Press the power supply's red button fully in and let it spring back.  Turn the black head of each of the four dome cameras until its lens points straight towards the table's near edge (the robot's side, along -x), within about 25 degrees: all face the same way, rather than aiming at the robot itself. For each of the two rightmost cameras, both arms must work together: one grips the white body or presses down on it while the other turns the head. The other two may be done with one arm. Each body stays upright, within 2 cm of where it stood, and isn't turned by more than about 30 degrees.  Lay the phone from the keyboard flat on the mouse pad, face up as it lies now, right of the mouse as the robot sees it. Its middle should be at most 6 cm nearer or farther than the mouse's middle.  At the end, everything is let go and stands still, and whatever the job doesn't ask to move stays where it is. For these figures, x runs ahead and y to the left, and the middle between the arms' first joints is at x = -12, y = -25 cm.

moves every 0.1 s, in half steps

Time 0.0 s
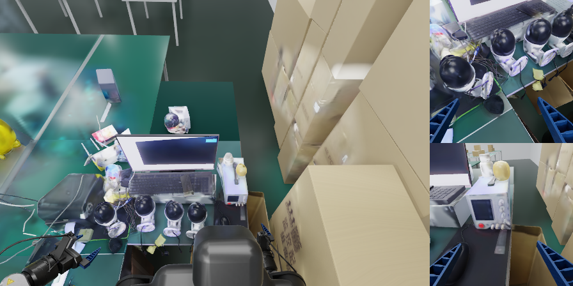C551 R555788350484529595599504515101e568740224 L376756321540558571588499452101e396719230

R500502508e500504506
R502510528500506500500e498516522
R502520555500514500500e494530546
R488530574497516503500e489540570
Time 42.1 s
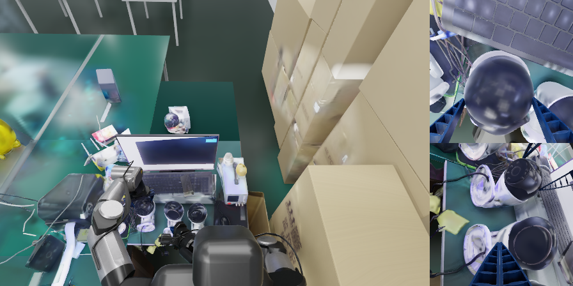C551 R453791348442561555511439579000e558740304 L413788379500600500592500540087e415693321

L502502499500500500510
hold
hold
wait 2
L501486502
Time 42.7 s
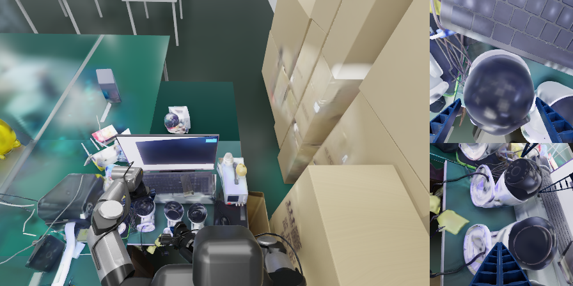C551 R453791348442561555511439579000e558740304 L413788379500600500592500540096e414693320

L501474502
L499470502
L500470500
L500472500
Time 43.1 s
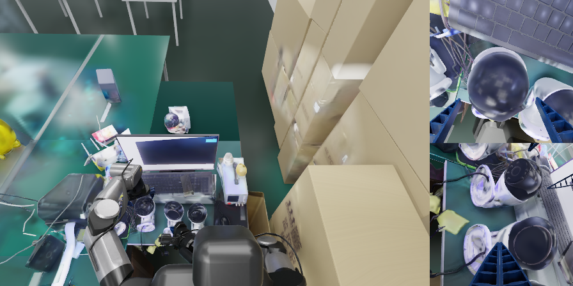C551 R453791348442561555511439579000e558740304 L413782379500600500592500540096e413689320

L499472502
L499472502
L499470502
L500470500
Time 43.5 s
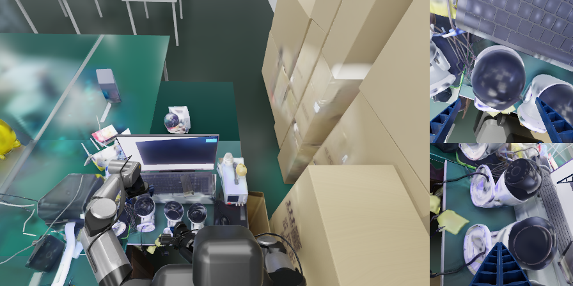C551 R453791348442561555511439579000e558740304 L413776379500600500592500540096e412686319

L500470500
L500482500500546500500
L499494502500592500500
L501500502501602498500
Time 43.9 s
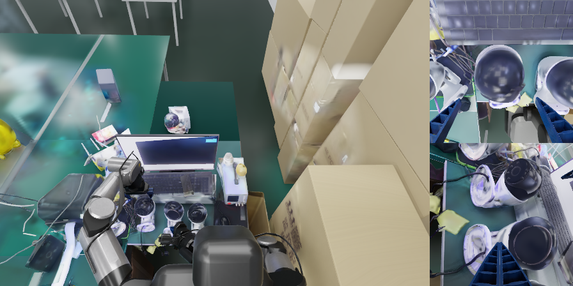C551 R453791348442561555511439579000e558740304 L413773379500600500600500495096e411684319

L502500501501602498500
L500500500500602500500e502490501
L502500499500602500500e500488500
L500498500502602501500
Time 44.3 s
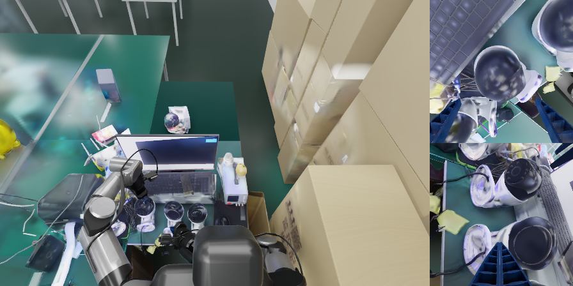C551 R453791348442561555511439579000e558740304 L413773379500600500566500425096e412684319

L500500500500602500500
L500500500500602500500
L502500501500604500500
L502500501500556500500
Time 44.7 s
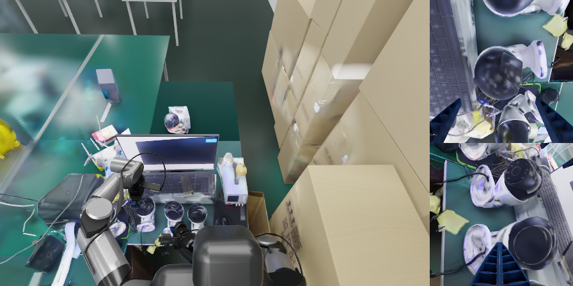C551 R453791348442561555511439579000e558740304 L413773379500600500501500400096e410683318

L502500501500510500500
hold
hold
L501502498501502498500e495502496
L495510494501506496500e488508492
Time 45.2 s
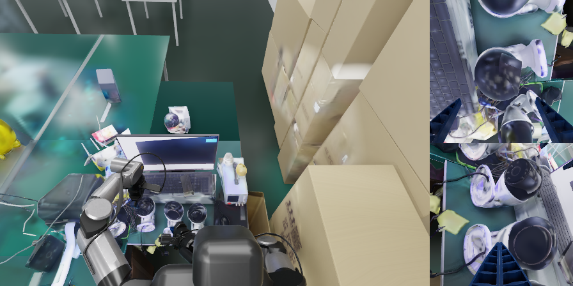C551 R453791348442561555511439579000e558740304 L413774379501600500495500400096e409684318

L488520490502512492500e477516485
L483528487503516489500e470524476
L474532484506518487500e463528470
L464532481510522488500e457530462
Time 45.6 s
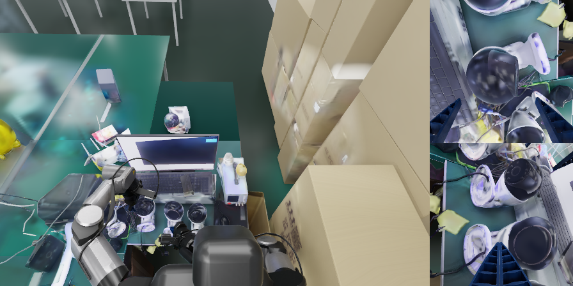C551 R453791348442561555511439579000e558740304 L409779376509600503482505402096e403689313

L450528479511524491500e454530453
L438522477514524494500e453528448
L425514480518524497500e453522442
L413506476518526501500e456518439
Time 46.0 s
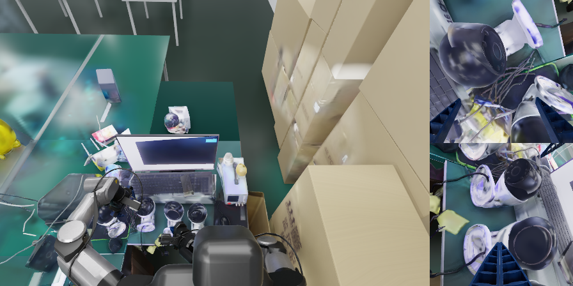C551 R453791348442561555511439579000e558740304 L395783372513598513462517409096e394694302

L405498476519524508500e460512438
L401488475517524511500e464504439
L402480477516524515500e469498443
L406474478516522517500e474492448
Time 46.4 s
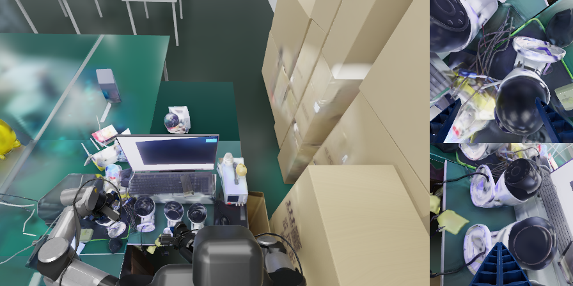C551 R453791348442561555511439579000e558740304 L375780368507597523443523421096e387695290

L418472480514520517500e478490454
L430474481509516517500e484490462
L450478487506512514500e489492474
L471486493504506507500e494494486
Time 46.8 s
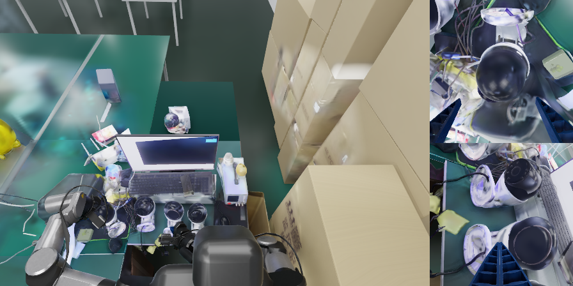C551 R453791348442561555511439579000e558740304 L362775365500596529433521429096e384693283

L489494497e498498493
hold
hold
hold
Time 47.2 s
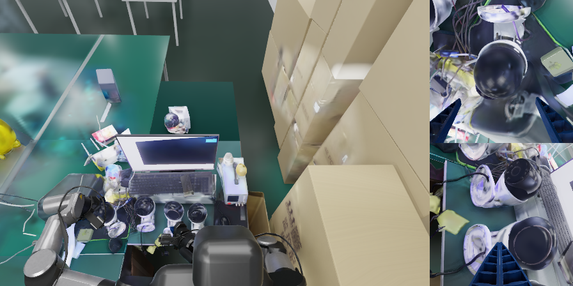C551 R453791348442561555511439579000e558740304 L361775364499596529432521429096e383693282

hold
L499510504
L500518506
L502522507
L500520506
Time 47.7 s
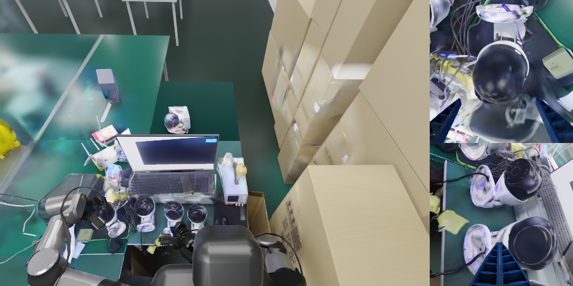C551 R453791348442561555511439579000e558740304 L362778365499596529432521429096e384695284

L498518506
L498516506
L500514506
L500514506
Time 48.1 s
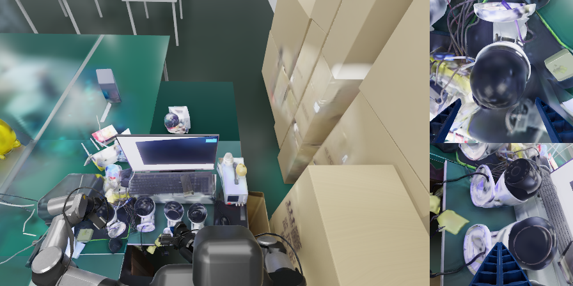C551 R453791348442561555511439579000e558740304 L361781366499596529432521429096e385697285

L499512504
L499512504500502500500
L499510504
L501508502
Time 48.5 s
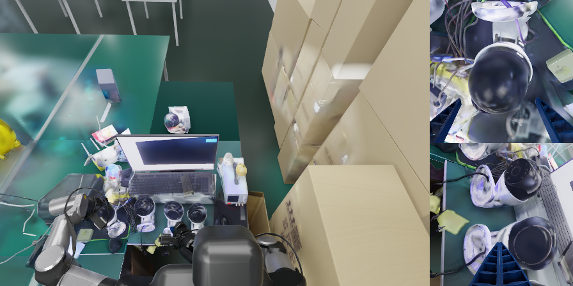C551 R453791348442561555511439579000e558740304 L361783367500596529432521430096e386699287

L499508502
L499508504
L499508504
L501508504
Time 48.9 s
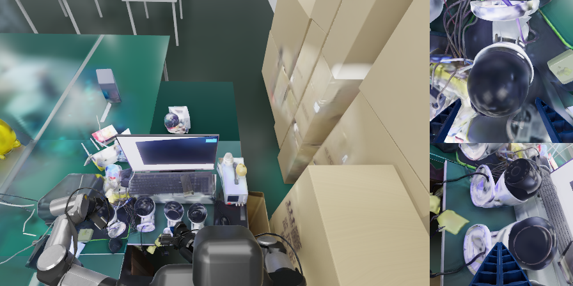C551 R453791348442561555511439579000e558740304 L361785367500596529432521430096e386700287

L499510502
L499508502
L499508502
L501508504
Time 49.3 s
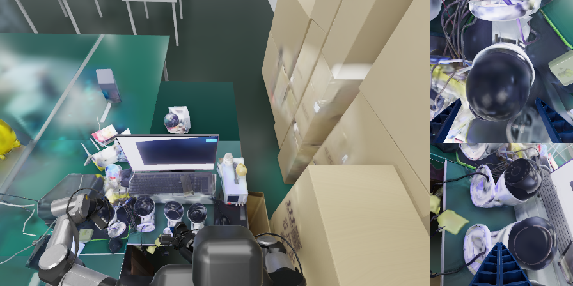C551 R453791348442561555511439579000e558740304 L361787368500596529432521430096e387701288

L499510504
L499508504
L499504502500500500494
L499500502500500500494
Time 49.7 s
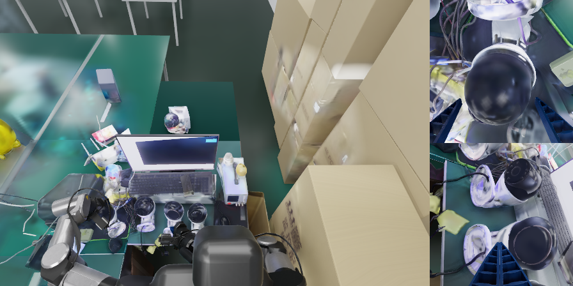C551 R453791348442561555511439579000e558740304 L361788368500596529432521430095e388702289

L500500500500500500488
L500502500500500500488
L500502500500500500488
L500502500500500500488
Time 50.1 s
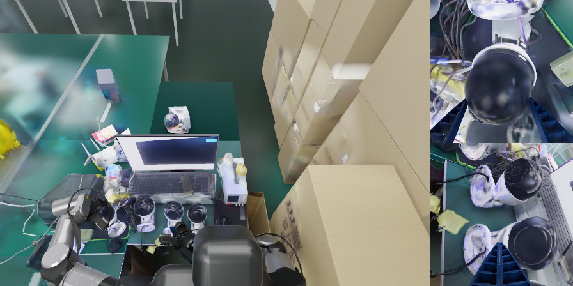C551 R453791348442561555511439579000e558740304 L361788368500596529432521430079e388702289

L500500500500500500488
L501500498500500500488
L501502498500500500494
L501502498500500500488
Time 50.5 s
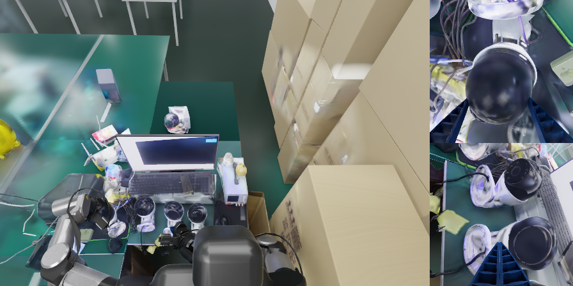C551 R453791348442561555511439579000e558740304 L361787369500596530432521430075e388702289

L501502498500500500494
L501502498498500499494
L501502498498500499494
L501502498500500500504
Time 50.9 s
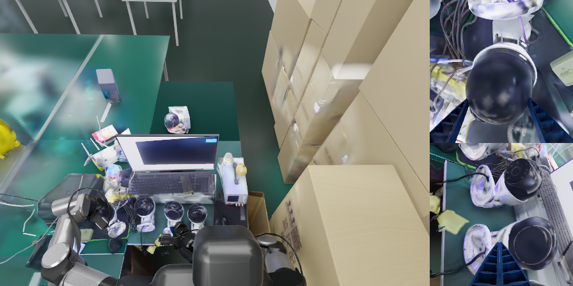C551 R453791348442561555511439579000e558740304 L361787369500596529432521430075e388702289

hold
hold
hold
L501502498498484499500
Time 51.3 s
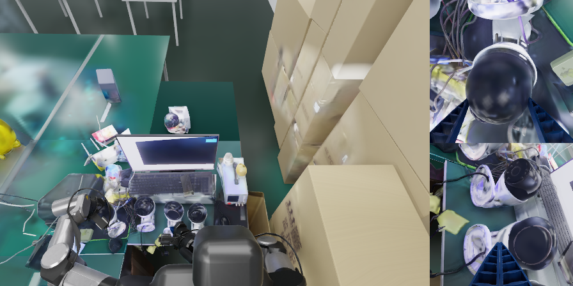C551 R453791348442561555511439579000e558740304 L361787369499596530434522428075e388702289

L501502498498468499500
L503502497498466499500
L503502497499466498500
L503502497497466497500
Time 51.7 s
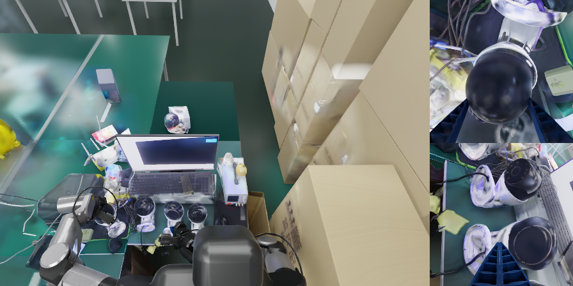C551 R453791348442561555511439579000e558740304 L361787368493596528456522413075e387701289

L505502497497466497500
L504502499497466497500
L504502499497464497500
L504502499497464495500
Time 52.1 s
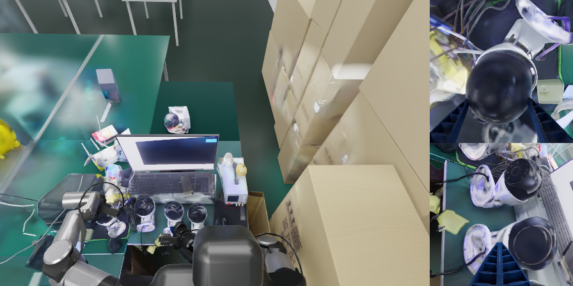C551 R453791348442561555511439579000e558740304 L362787368488596524482522404075e389701292

L504502499497466495500
L504502499498464493500
L504502499500464494500
L502502499500466494500
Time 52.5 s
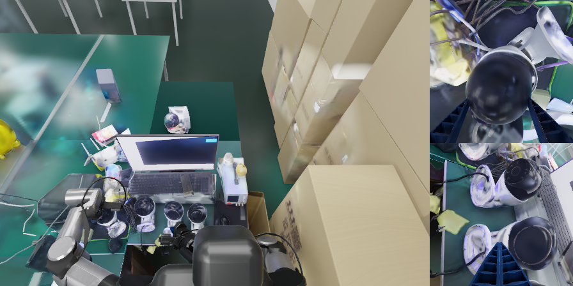C551 R453791348442561555511439579000e558740304 L362787368487597520510522403075e391702295

L502502499500466494500
L502502499500464494500
L504502499500464492500
L504502499502464492500
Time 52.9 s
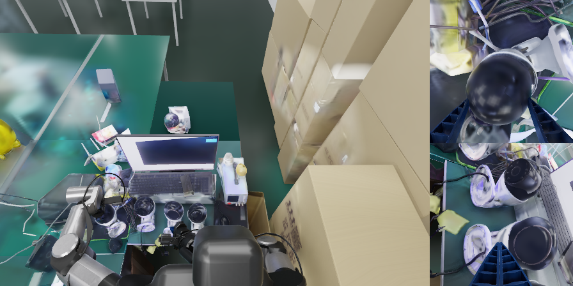C551 R453791348442561555511439579000e558740304 L362787368486597518537522410074e392702297

L504502499502464492500
L502504501502466492500
L504504501502466492500
L504504499504464493500
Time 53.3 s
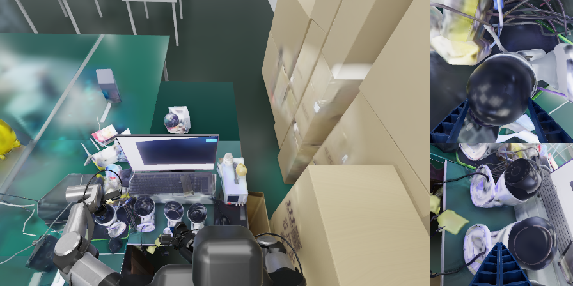C551 R453791348442561555511439579000e558740304 L363787369487598517561521424074e394703299

L504504499504464495500
L504504499504466495500
L502504501504466495500
L502504501506464495500
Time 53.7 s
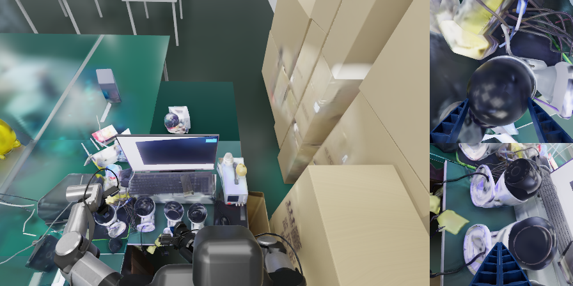C551 R453791348442561555511439579000e558740304 L363787369486598517580521444074e394703299

L504504499506464495500
L502504499506466495500
L502504499506466495500
L502504499505464497500
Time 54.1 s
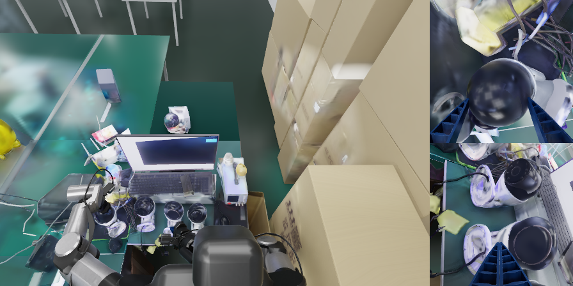C551 R453791348442561555511439579000e558740304 L363787369484597518593521469074e394704299

L502504499504464499500
L502504499504466499500
L502504501504466499500
L502504501504466499500
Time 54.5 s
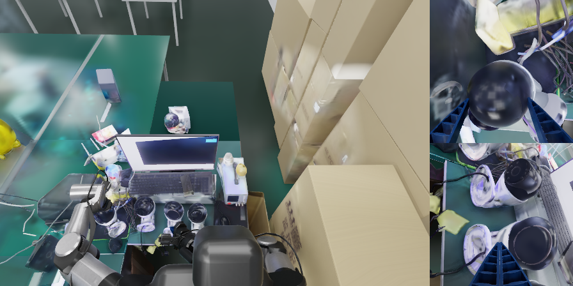C551 R453791348442561555511439579000e558740304 L363787370480596517598521496074e394704299

L502504499504466499500
L502504499502464501500
L502504499502464501500
L502504501502464501500
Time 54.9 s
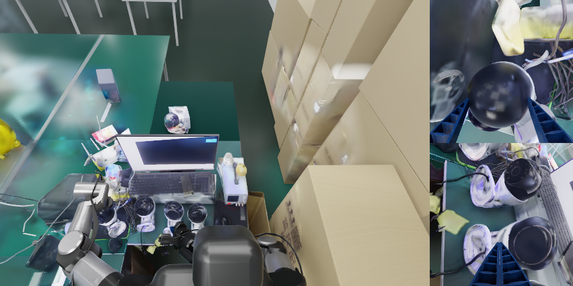C551 R453791348442561555511439579000e558740304 L363787370475596514595521524074e396704301

L502504501502464501500
L502504501500464500500
L502504499500464500500
L502504499500480500514e510494516
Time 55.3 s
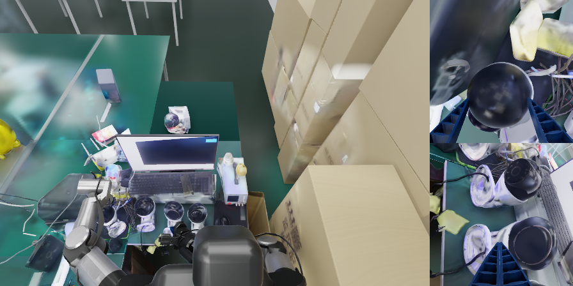C551 R453791348442561555511439579000e558740304 L363787370472596509586521547074e399705305

L502504499500496500514
L501500498500500500509
L501496504
L501496504
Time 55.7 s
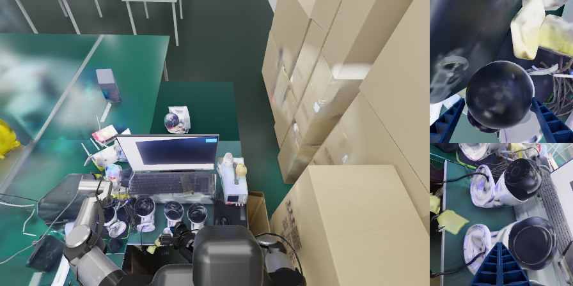C551 R453791348442561555511439579000e558740304 L363788370472596508585521548087e399704305

L501496504
L501496502
L504486501
L506476500
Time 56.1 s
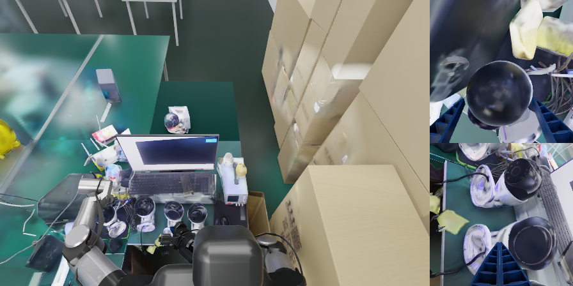C551 R453791348442561555511439579000e558740304 L364786370472596508585521548087e398703304

L507472498
L507472496
L509472498
L509472498
